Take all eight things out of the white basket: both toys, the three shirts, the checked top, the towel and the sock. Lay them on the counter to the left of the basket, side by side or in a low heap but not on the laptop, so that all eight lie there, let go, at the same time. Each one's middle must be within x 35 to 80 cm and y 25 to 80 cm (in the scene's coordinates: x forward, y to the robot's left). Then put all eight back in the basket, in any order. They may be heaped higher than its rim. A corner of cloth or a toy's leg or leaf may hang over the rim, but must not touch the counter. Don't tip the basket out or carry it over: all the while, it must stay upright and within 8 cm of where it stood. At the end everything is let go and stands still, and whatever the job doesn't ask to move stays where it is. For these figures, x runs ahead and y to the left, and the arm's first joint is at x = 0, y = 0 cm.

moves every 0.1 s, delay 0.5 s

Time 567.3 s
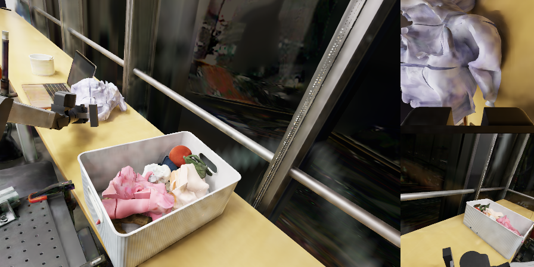C529 R381626465486533594518594470007

hold
hold
R502499495
R504498489
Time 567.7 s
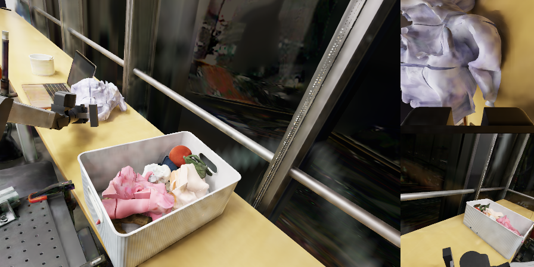C529 R381626465486533594518594470007

R505495484
R506490482
R506490488
R506488490
R506486491503500500500
R506486490
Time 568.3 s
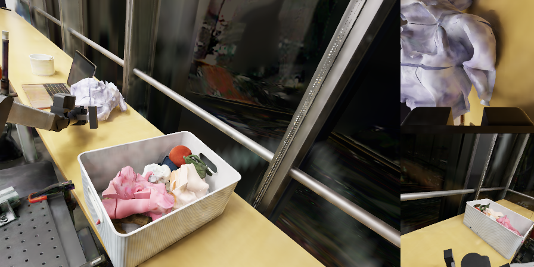C529 R381628463486533593518593469007

R506485494503500499500
R506484495504500499500
R506483495504499499500
R506483493504499499500
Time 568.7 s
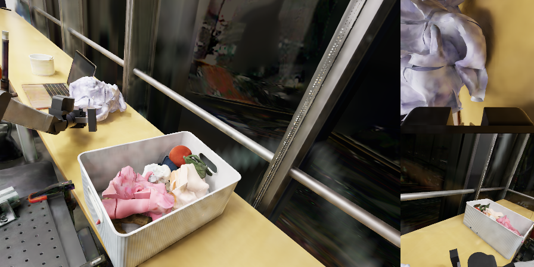C529 R382629458486535593517593467007

R507482493504499499500
R506483495504500499500
R504483498504500500500
R503483500504500500500
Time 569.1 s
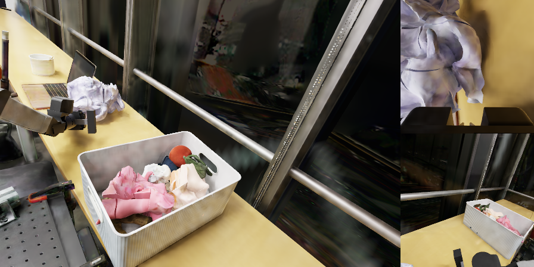C529 R382629455487536592517593467007

R503483501504500500500
R503483501503500500500
R503483501503500500500
R503484501503500500500
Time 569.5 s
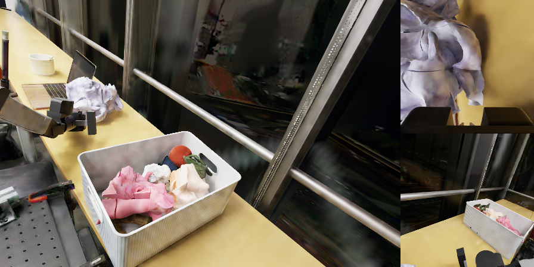C529 R384629453486536592517593467007

R503487501
R502490502
R500493502
R498495502
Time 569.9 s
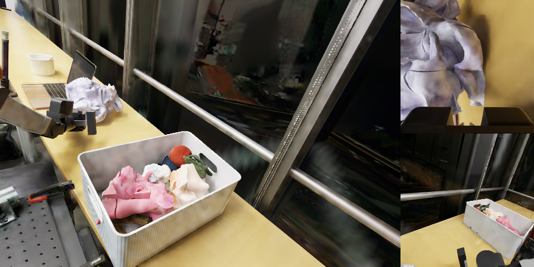C529 R384628453486535593517593467007

R498496501
R498496501
R498497501
R498497501
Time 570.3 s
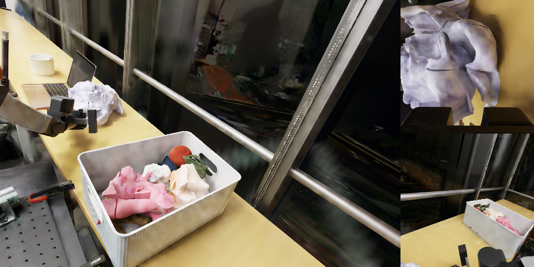C529 R385626453487534593517593468007

R499497501
R499497501
R500497501
R500498501
R500498501
R500498501
R500498501
hold
R500498501
hold
R503499495
R505499489
R508500480
R512502475
R517503470499501499500
R519503467
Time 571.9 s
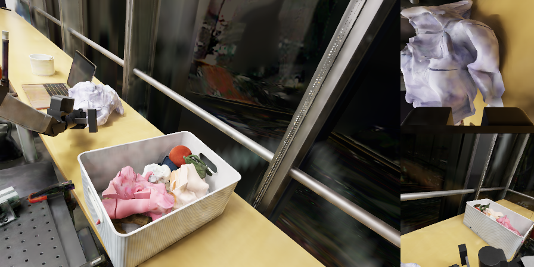C529 R385625453487533593517594469007

R518503464
R517503464499500499500
R517504464
R517505463499500499500
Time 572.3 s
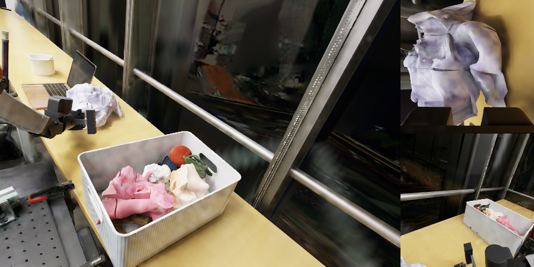C529 R387624446486533593516594469007

R516506463499501499500
R514507465
R510507474
R508507478498500499500
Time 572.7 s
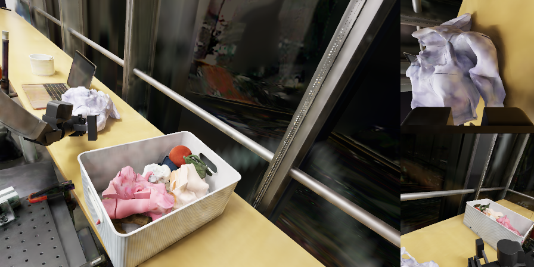C529 R393622435488534593516593468007

R507508480
R506510480
R506510482
R506511485
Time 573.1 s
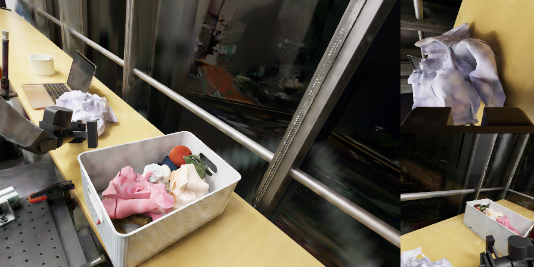C529 R398621425489534594515593468007

R505511486498501499500
R505510486
R504510486
R505510486497501500500
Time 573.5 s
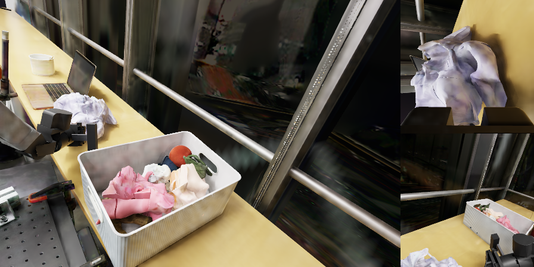C529 R400621420490534594516593468007

R505510489497500500500
R503511492497500500500
R502512493497500500500
R500512494497500500500
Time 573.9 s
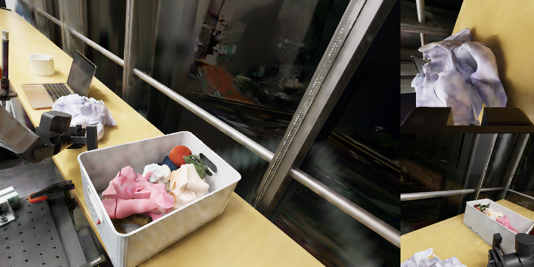C529 R401621417490533594516594468007

R500512494497500500500
R500512494497500500500
R500511495
R501509496
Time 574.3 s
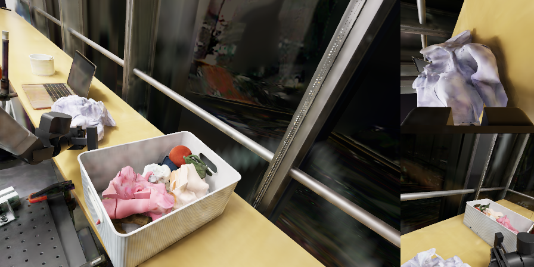C529 R402620416490533594516594468007

R501508497
R501507498
R500506499
R500505499
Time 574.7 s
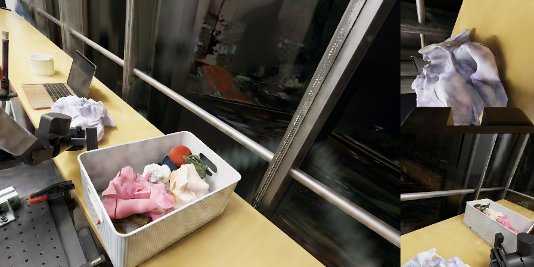C529 R402621415490534594516593468007

R500505499
R500504499
R500504499
R500504499
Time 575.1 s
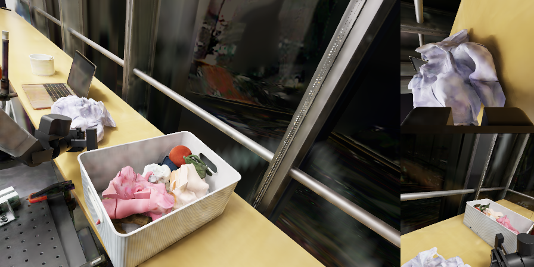C529 R402622415490534593516593467007

R500504500
R500504500
R500504500
R500504500
R500504500
R500498500497500500490
R501492501496501500494
R502484502495501500494
R504471506495501499494
R505457509496501498494
R506448510496502497494
R506447508496502497494
R505450506494502497494
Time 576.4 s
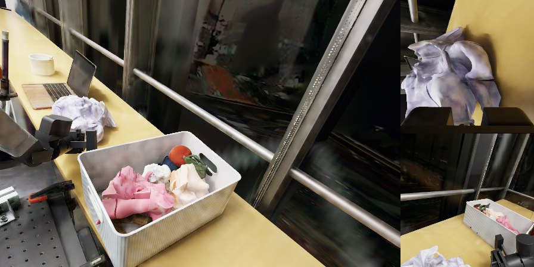C529 R402624413490539592515592463007

R504453505493502497494
R503453504492502497494
R503452502492502497494
R503450501493502497494
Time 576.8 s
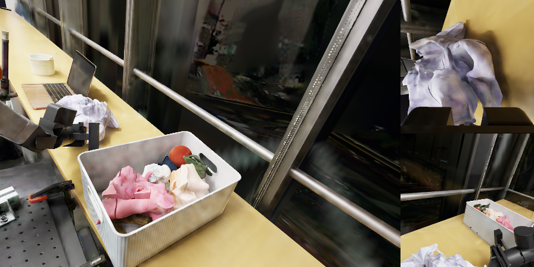C529 R402617415489545589515589456007

R501450500494501497494
R500452500494501497494
R499455499495501497494
R498459499495501497494
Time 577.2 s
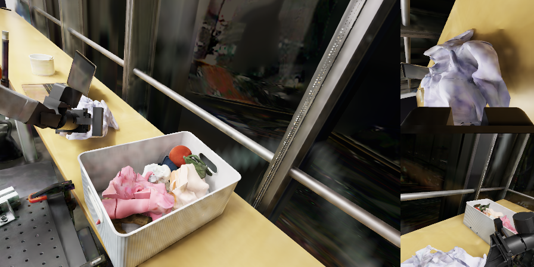C529 R405608417492553584515584448007

R497471498497500498494
R496481498
R495490499
R495491500
